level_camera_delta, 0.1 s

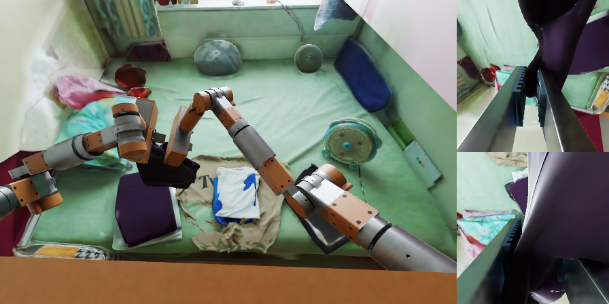R -202 581 444, -48 86 15, -6 14 -99, 23. L -253 526 448, -20 86 48, -15 45 -88, 9. Base. Camera 1009, 0 79 61, 100 1 0

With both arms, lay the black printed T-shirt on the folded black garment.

R508499501500500499477 L508500502500500499491
